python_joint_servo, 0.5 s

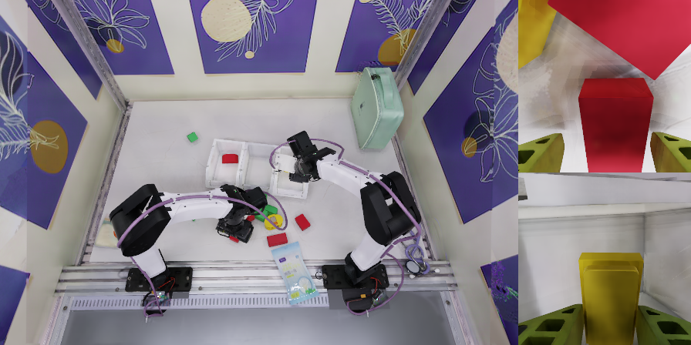R joints 28 95 61 -28 7 -53, 355 -144 72, 45 10 -89, 88 -20 42, 31. L joints -59 98 57 -51 0 -33, 140 73 20, -3 4 -100, -43 -90 -3, 54. Camera -164 -11 946, 50 0 -86, -1 -100 -1
right.servo_j([0.491, 1.664, 1.058, -0.496, 0.122, -0.934])
right.gripper.move(0.031)
left.servo_j([-1.029, 1.715, 1.001, -0.898, 0.002, -0.570])
left.gripper.move(0.054)

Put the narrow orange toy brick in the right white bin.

right.servo_j([0.486, 1.715, 1.024, -0.467, 0.102, -0.951])
right.gripper.move(0.044)
left.servo_j([-1.025, 1.718, 1.000, -0.857, 0.001, -0.575])
left.gripper.move(0.018)
